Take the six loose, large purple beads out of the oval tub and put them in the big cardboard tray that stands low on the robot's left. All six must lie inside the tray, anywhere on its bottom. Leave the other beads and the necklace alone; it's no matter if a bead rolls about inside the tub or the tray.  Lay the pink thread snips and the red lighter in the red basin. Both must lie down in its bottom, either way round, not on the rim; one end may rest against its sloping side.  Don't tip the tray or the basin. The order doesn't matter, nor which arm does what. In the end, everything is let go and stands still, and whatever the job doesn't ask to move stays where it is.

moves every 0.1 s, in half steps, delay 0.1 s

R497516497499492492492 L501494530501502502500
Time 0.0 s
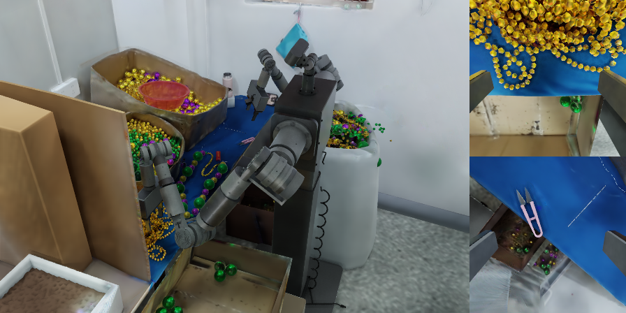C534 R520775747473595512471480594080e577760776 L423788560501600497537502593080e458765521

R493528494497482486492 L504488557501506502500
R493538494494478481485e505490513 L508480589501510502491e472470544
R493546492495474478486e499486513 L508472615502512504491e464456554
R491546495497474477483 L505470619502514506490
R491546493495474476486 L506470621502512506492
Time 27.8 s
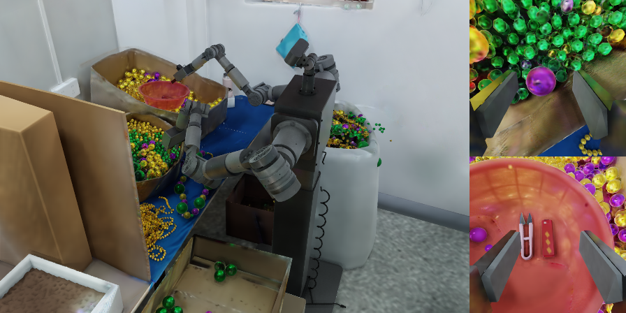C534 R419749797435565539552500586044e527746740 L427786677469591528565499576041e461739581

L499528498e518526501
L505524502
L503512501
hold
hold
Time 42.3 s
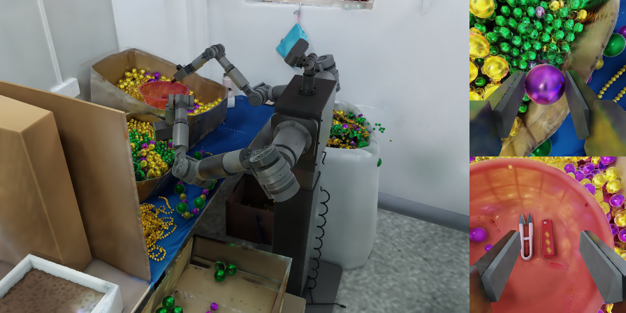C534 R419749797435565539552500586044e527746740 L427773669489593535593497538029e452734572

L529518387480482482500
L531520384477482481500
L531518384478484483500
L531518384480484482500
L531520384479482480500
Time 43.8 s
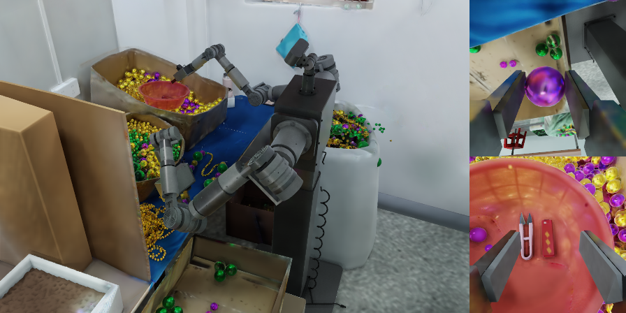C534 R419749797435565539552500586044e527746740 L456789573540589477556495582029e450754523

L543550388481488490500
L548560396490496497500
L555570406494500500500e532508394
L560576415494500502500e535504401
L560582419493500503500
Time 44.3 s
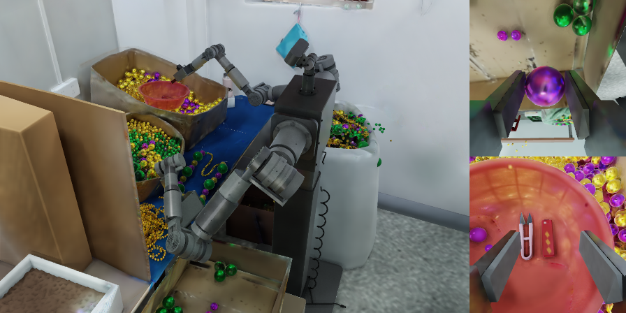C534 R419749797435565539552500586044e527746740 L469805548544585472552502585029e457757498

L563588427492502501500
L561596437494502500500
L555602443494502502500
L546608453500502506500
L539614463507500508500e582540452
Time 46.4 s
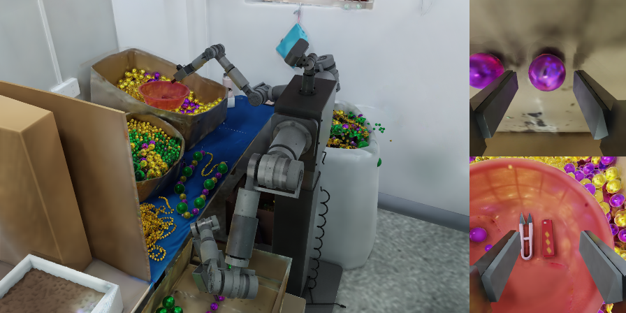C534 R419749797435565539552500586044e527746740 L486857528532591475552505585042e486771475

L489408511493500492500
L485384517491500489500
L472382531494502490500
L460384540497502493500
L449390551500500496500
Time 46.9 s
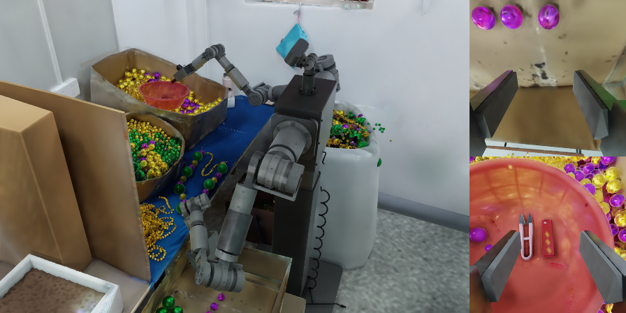C534 R419749797435565539552500586044e527746740 L483827532542584467553507584042e474767483

L442398558504498498500
L435406568506498500500
L430410572506498500500
L430416578506498498500e419432565
L431422584506498498500e419420565
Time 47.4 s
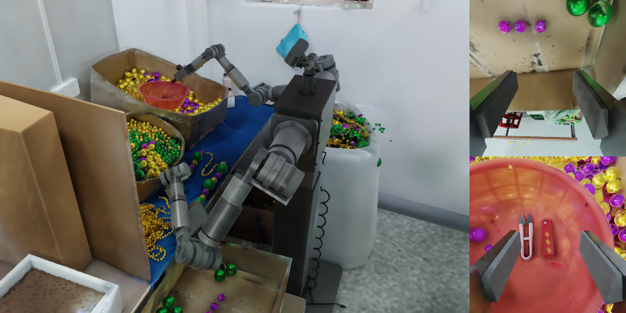C534 R419749797435565539552500586044e527746740 L468803549547583470552501585042e458760501

L424426583509508505500
L427434590514518507500
L431442597519528510500
L432448603522538513500e458434584
L433454607523540514500e467434583
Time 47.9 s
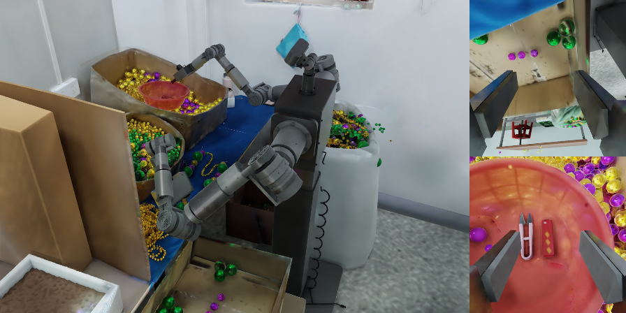C534 R419749797435565539552500586044e527746740 L450788573536590474569493572042e444745521

L432460603522538517500
L436466608521538515500
L439468609520540513500
L439466609521538515500
L438466607521538515500e509480581
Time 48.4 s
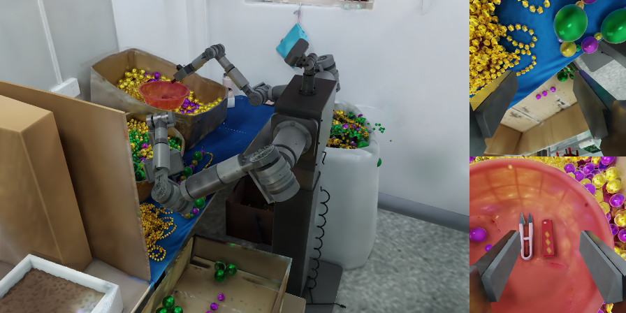C534 R419749797435565539552500586044e527746740 L433780598517597483590492543042e440732539

L440468607520538513500e515486580
L446472612523538510500
L441468610522538513500
L437468605521538515500e515466563
L440470607521538515500e519470563
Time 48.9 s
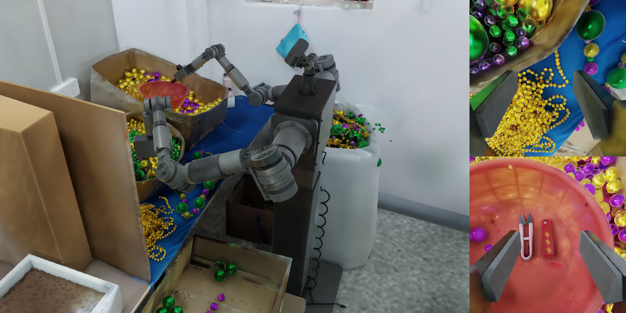C534 R419749797435565539552500586044e527746740 L415773627501600501600499506042e442724557

L446476611522538513500
L444490607520538513500
L445504604520536511500
L463514578515526509500
L478516552509518507500
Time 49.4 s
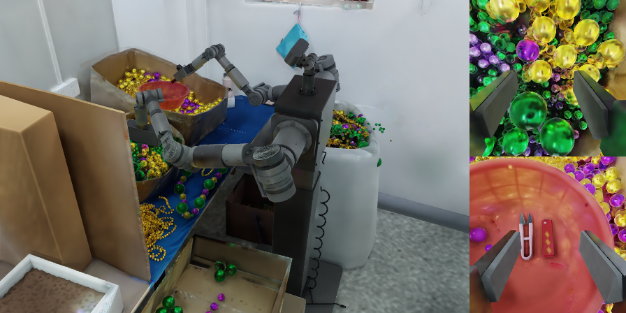C534 R419749797435565539552500586044e527746740 L400771655493597522595514471042e447715571

L491510525505510502500
L500500506
hold
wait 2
L493520503
L487540505500498500500
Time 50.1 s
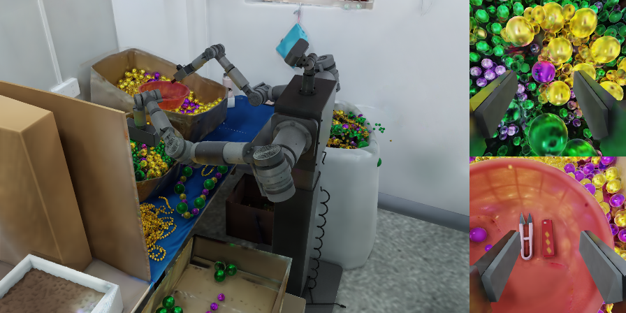C534 R419749797435565539552500586044e527746740 L397774660492596527592517466042e449713575

L491542504
L494538502
L496532502
L498528501
L498524501
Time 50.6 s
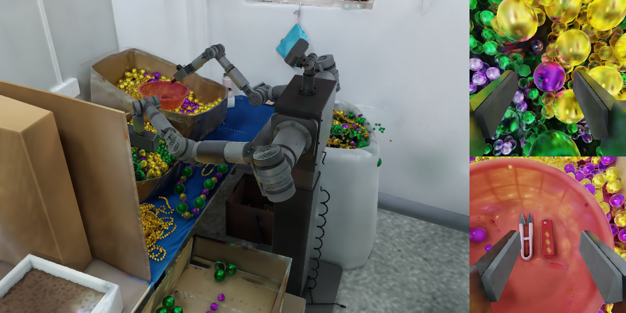C534 R419749797435565539552500586044e527746740 L394782661491596527593518467042e451713578

L498520501
L498510501
hold
hold
hold
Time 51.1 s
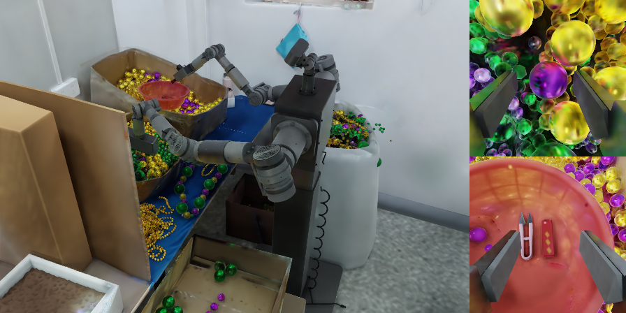C534 R419749797435565539552500586044e527746740 L394785661491596526593517467042e451714579

hold
L502506499
L503510501
L500506500498500501495
L500502500498500501495
L501500502500500500489
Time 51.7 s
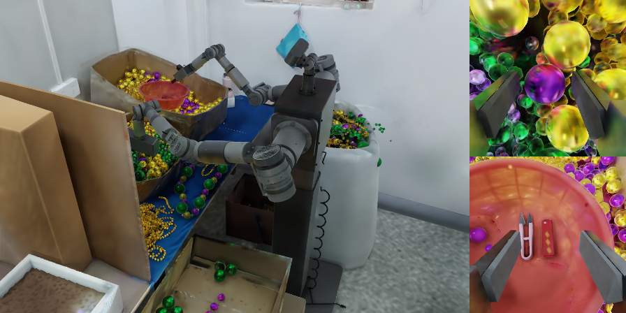C534 R419749797435565539552500586044e527746740 L394786661492596526593517467039e452714580

L500500500500500500489
L499500498500500500489
L500500500500500500489
L500500500500500500489
L500500500500500500495
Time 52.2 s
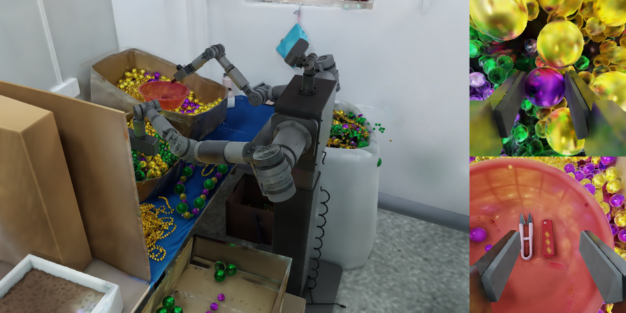C534 R419749797435565539552500586044e527746740 L395786661492596526593517467028e452714580

L500500500500500500495
L500500500500500500495
L500500500500500500505
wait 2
L500480500
L500460500
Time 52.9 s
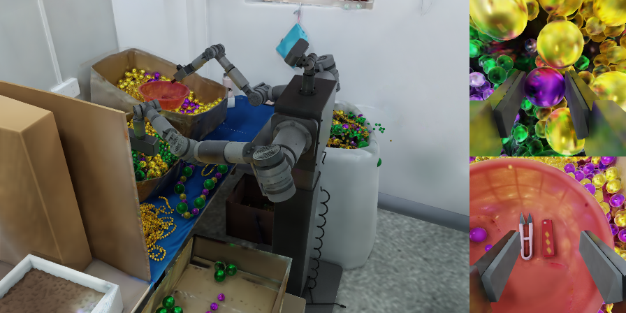C534 R419749797435565539552500586044e527746740 L395786661492596526593517467028e451713579

L506442487497490497500
L510430477491482495500
L526444446486476493500
L545460419483468490500
L551494404481466490500
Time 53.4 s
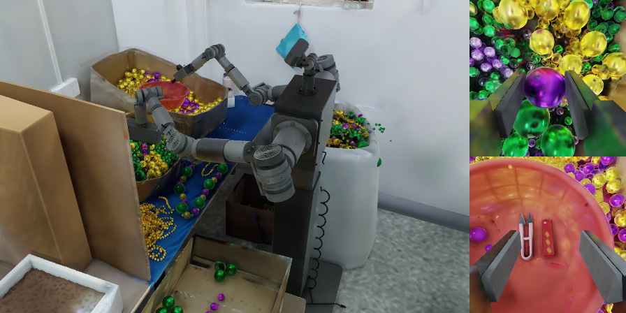C534 R419749797435565539552500586044e527746740 L402770651494599515598508484028e449713574

L556520398480466489500
L559530396480466489500
L559528396480464489500
L562526397481464486500e503574455
L564526396481466486500e509576459
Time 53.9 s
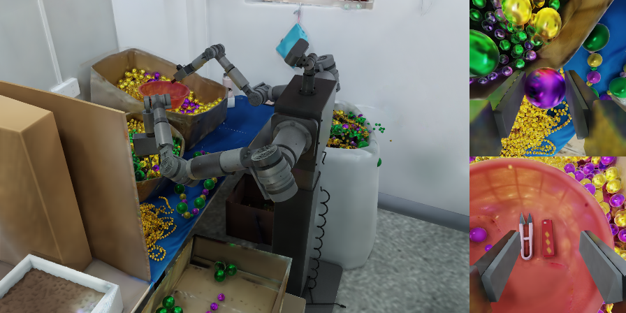C534 R419749797435565539552500586044e527746740 L417774626502600496599498516028e444726561

L565530400481464486500
L562528397480464487500
L564526396480466487500
L564526398482464488500
L564528398482464488500e502542419
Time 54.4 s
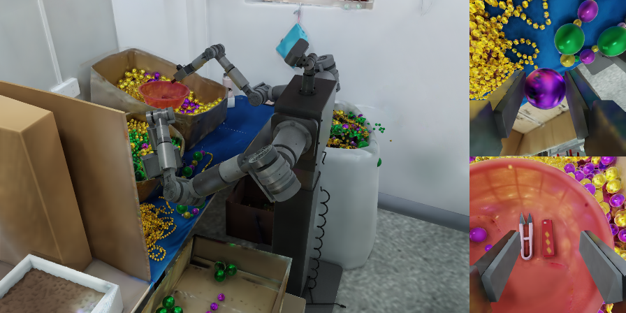C534 R419749797435565539552500586044e527746740 L434780597519596481586493550028e447744549

L564528396481464486500e499530408
L555530387478464487500
L558536392480464487500
L554542394480464487500e517530394
L552548395480464487500e514514380
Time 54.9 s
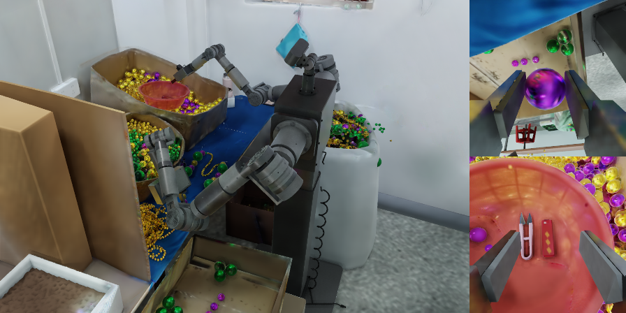C534 R419749797435565539552500586044e527746740 L452789568541587474560496580028e452757524

L540554387485480495500
L538562392492496501500
L535570395494500500500e532496377
L531576397494500502500e529480376
L522578390491500504500
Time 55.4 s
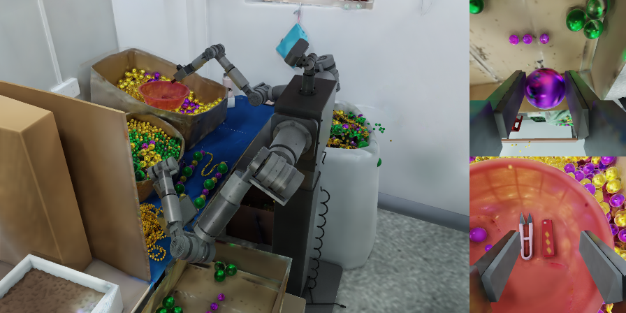C534 R419749797435565539552500586044e527746740 L461806541543585471553502585028e460760496

L522582396492500501500
L522592411494500502500
L521598418494500502500
L519606434500500504500
L518612448506500509500
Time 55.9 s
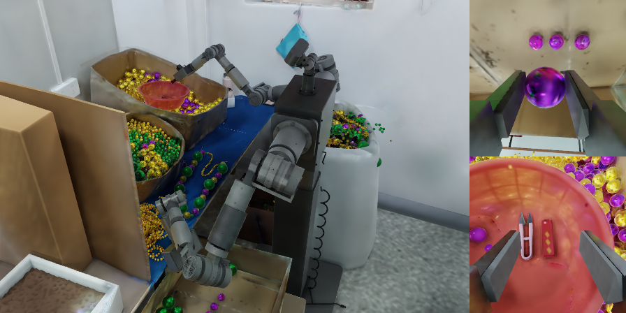C534 R419749797435565539552500586044e527746740 L464831521539587470553506585028e472760476

L517616463506500510500
L517616474507500512500
L516590485507500508500
L515562490503500503500
L509530494501500502514
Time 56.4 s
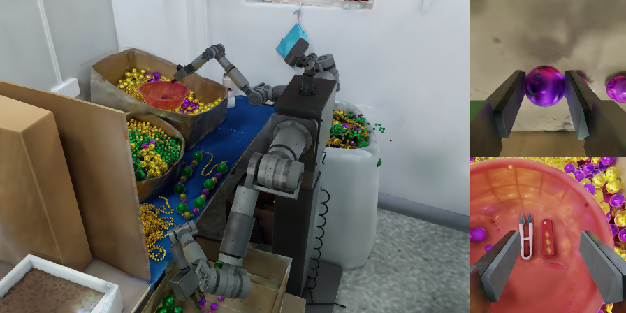C534 R419749797435565539552500586044e527746740 L466856516530592475553505585028e482763469

L506508498500500500513
hold
hold
hold
hold
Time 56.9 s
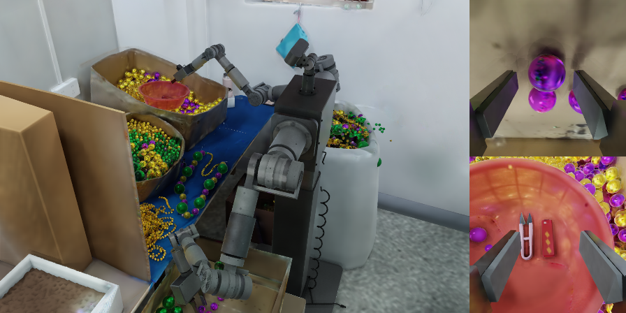C534 R419749797435565539552500586044e527746740 L467858514530592475552506585042e483763469

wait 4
L499472503498500496500
L497442503495500493500
L493412509492500490500
L490390517491500489500
L480386532492500490500
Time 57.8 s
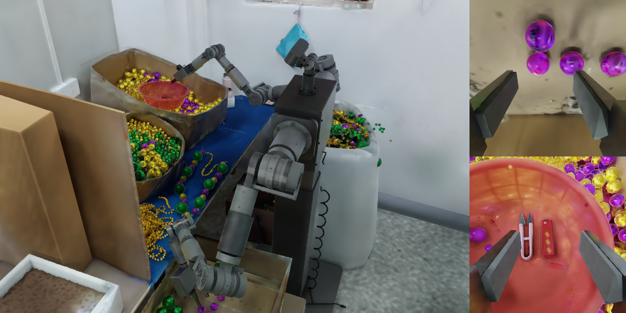C534 R419749797435565539552500586044e527746740 L469841516539587470553506585042e477762472

L479388543494500490500
L478394563
L477402576504498498500
L479410586506498500500
L477416593506500500500
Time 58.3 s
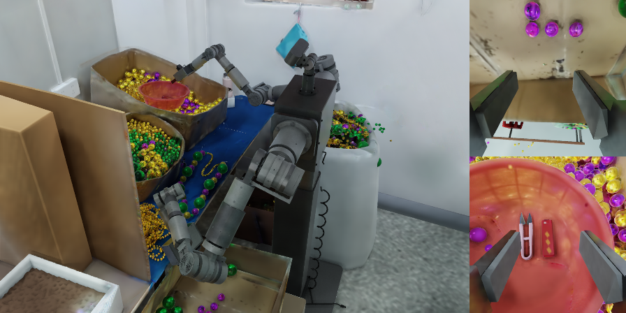C534 R419749797435565539552500586044e527746740 L465814530544584468552505585042e464758485

L475422597507500497500
L472426602507500497500e433456579
L469432605e432444582
L463432601504500500500
L465440609516512507500
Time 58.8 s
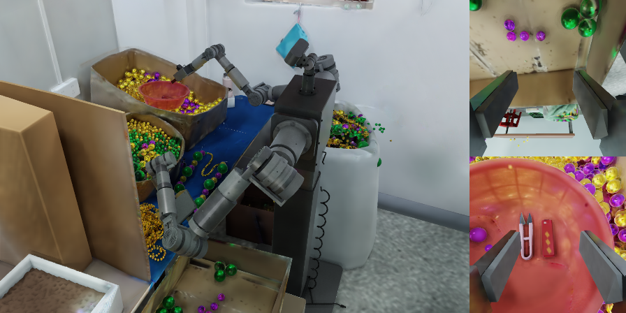C534 R419749797435565539552500586044e527746740 L459797553547584472551500586041e451752504

L462448613524524516500e462452576
L462456613527526519500e467452572
L456458611525526520500
L460466613525526518500
L458470614525526518500
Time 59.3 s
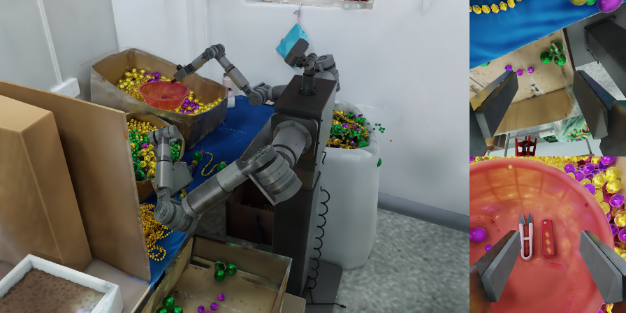C534 R419749797435565539552500586044e527746740 L447785585528595484571491570041e443742526

L457472612525524518500
L458472614526524517500
L460474613524526516500e507492571
L459474612524526516500e512496571
L463474616526526515500
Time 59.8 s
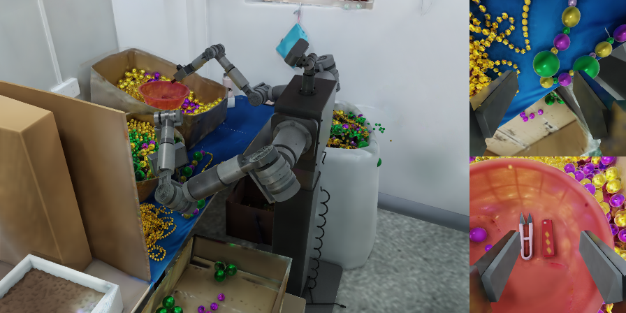C534 R419749797435565539552500586044e527746740 L436779612511599500586490551041e442737542

L462472615526524517500
L459472612525524518500
L458474610525526518500e516494556
L460474609524524516500e519498557
L467476615525524514500
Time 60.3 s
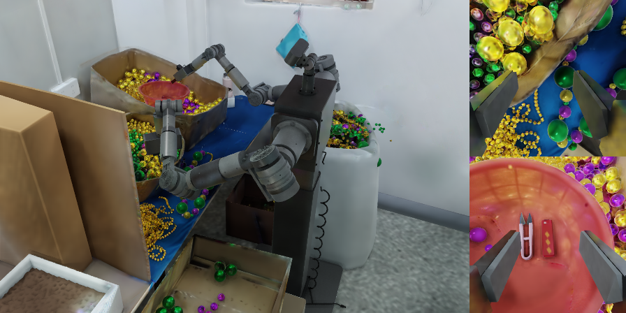C534 R419749797435565539552500586044e527746740 L423773642497597524596497526041e444733556

L462474613524524516500
L460472609525524518500
L460478609524524516500
L458482610524524516500
L459496607524524516500
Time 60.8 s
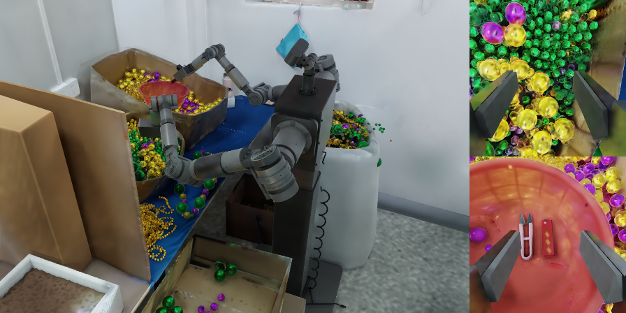C534 R419749797435565539552500586044e527746740 L412767673491587548600509503041e448728567

L458512603523522514500
L470520575517516510500
L482518551511512506500
L493510525505506502500
L500502506
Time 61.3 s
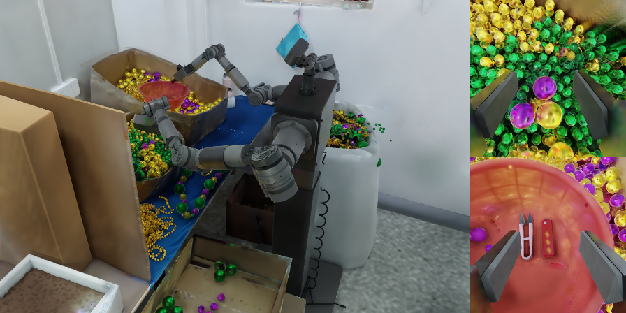C534 R419749797435565539552500586044e527746740 L403771694491577563597521489042e453724578

hold
hold
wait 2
L494518502
L488538503
L490542502
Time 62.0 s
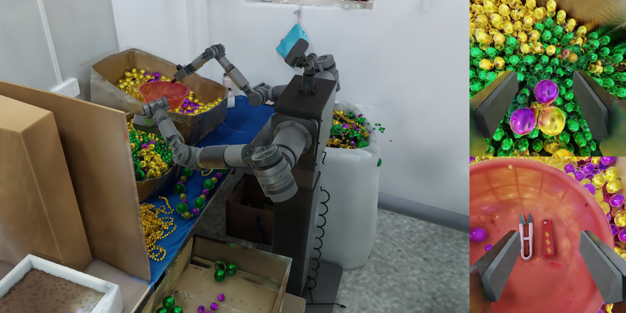C534 R419749797435565539552500586044e527746740 L402774694491577563597521488042e454723580

L492538501500498500500
L496532502
L498528501
L496522500
L496518500e498490501
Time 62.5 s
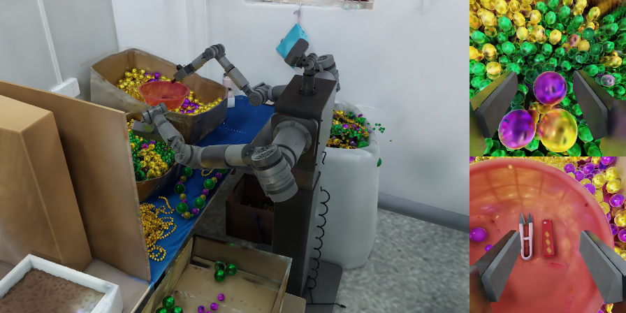C534 R419749797435565539552500586044e527746740 L400781695490577564597522489042e455724581

L500510500e495490498
L497504497
hold
hold
hold
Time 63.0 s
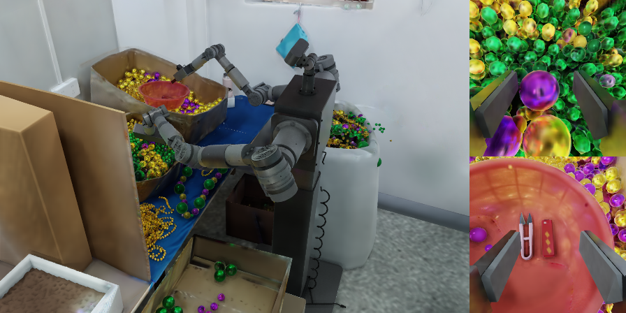C534 R419749797435565539552500586044e527746740 L401783696491577564597521489042e455723582

hold
L497502497
L493504494
L496502495500500500495
L499500498500500500495
L499500498500500500489
